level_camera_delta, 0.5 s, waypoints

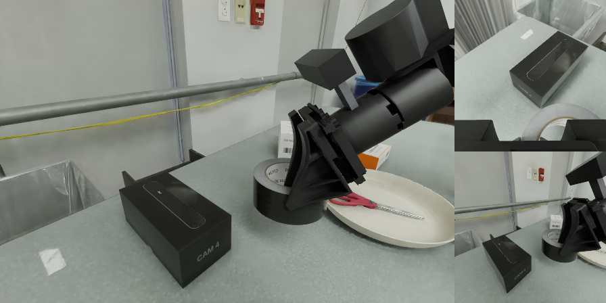R 91 185 252, -79 61 3, 5 1 100, 22. Camera 317, 0 42 91, 100 0 0

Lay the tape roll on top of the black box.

R365484498501497502480
